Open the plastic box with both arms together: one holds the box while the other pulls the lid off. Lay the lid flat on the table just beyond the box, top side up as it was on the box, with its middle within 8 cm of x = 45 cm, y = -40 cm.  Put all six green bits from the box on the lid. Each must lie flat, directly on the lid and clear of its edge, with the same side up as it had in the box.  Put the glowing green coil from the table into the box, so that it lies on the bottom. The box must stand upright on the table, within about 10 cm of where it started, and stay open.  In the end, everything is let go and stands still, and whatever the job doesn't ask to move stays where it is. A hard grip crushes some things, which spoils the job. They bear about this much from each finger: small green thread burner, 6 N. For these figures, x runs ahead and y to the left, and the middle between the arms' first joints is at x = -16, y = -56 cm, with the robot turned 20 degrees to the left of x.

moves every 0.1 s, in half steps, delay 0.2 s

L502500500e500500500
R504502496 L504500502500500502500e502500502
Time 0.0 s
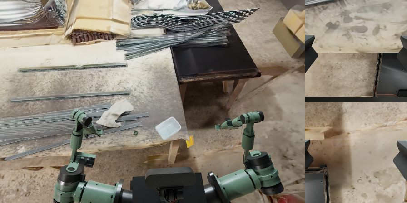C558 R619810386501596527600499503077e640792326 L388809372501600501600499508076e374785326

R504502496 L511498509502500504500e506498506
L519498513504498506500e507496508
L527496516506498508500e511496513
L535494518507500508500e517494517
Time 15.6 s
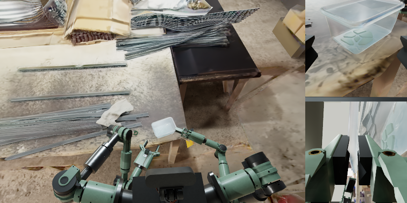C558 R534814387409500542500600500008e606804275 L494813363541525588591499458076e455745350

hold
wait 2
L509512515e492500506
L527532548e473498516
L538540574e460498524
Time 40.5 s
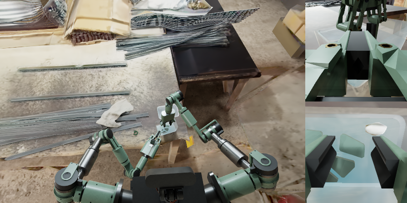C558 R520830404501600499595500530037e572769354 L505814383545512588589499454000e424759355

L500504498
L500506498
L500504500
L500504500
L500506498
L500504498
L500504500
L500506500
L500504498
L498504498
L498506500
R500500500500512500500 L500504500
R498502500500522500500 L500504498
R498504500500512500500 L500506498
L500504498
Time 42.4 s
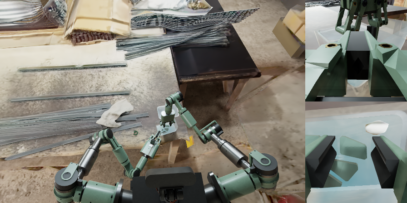C558 R519832403500600499598500521037e572769353 L505814383545512588589499454000e424759355

R500502500500500500495 L500506500
R500502500500500500490 L500504500
R500502500500500500495 L498504498
R502506496498500500490 L498504498
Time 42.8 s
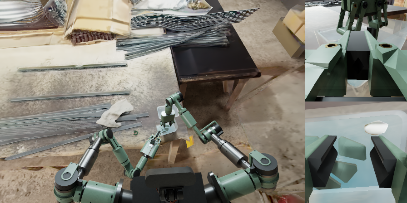C558 R520832404501600499598499520034e572769353 L505814383545512588589499454000e424759355

R500500498500500500490 L500504500
R500500498500500500495 L500504500
R502502498498500500495 L500504498
R500492500500500500495 L500506498
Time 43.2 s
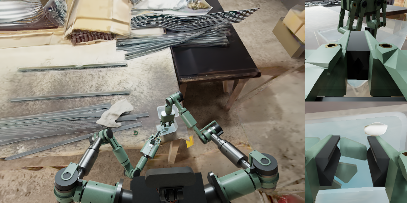C558 R519832404500600500598500521027e572769353 L505814383545512588589499454000e424759355

R500482500500500500505 L500506500
R500476500 L500504500
R500472500 L500504498
R500472500 L500504498
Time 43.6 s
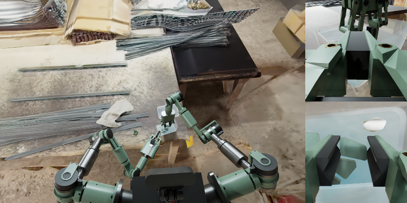C558 R520831403501600498598499521027e572769353 L505814383545512588589499454000e424759355

R498482502 L500504500
R498482502 L498506500
R500476502 L500506498
R500472502 L500504498
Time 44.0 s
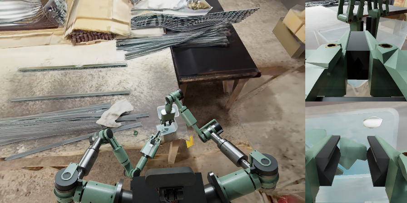C558 R519826403501600499598499521027e571767354 L505814383545512588589499454000e424759355

R498472502 L500504500
R498476502 L500504500
R500476502 L500504498
R500474502 L500506498
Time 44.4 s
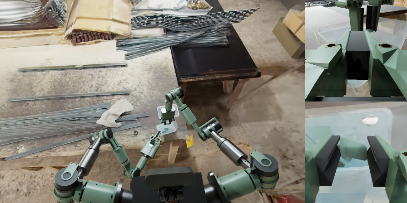C558 R519820403501600498598499521027e570765356 L505814383545512588589499454000e424759355

R500472502 L500506500
R498472502 L500504500
R498478502 L500504498
R500488502 L500504498
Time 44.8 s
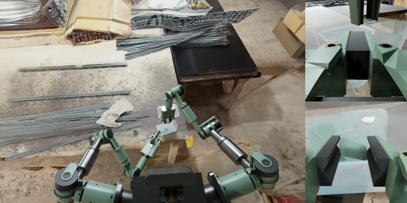C558 R519815404501600498598499521027e570762357 L505814383545512588589499454000e424759355

L500504500
L500506498
L500506498
L500504500
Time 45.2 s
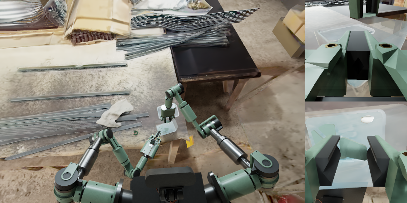C558 R519812404501600498598499521027e570761358 L505814383545512588589499454000e424759355

L498504498
L498506498
L500504500
L500504500
L500506498
L500504498
L500504500
L500506500
R502502508e500500500 L500504498
R508504531504492502500e506500502 L500504498
R519504557508484506500e514502507 L500506500
R529506576511482509500e519502509 L500506498
R539508587514480507500e523502509 L500504498
R543510587514478505500e521498511 L500504498
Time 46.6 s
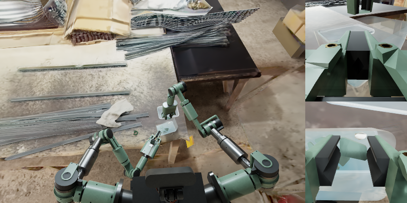C558 R521812413497600503596502530027e571760359 L505814383545512588589499454000e424759355

R545508581512480503500e519498511 L498504500
R540506563510486501500e515498509 L498504500
R524504538506492500500e512500505 L500504498
R509502515e504500502 L500506498
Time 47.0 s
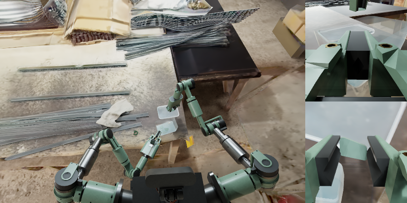C558 R530814431493599512590501545027e575760361 L505814383545512588589499454000e424759355

L500504500
hold
L500506500
L500506498
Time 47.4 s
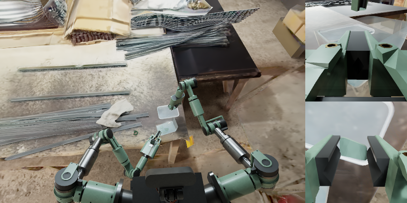C558 R533814434493599513588500547027e576760362 L505814383545512588589499454000e424759355

L500504498
L500504498
L498504500
L500504500
L500506498
L500504498
L500504498
L500506500
L500504500
R500512498 L500504498
R502524498 L500506498
R504528498 L500504498
R502528498 L500504500
R500524498 L498504500
R500524498500502500500 L498506498
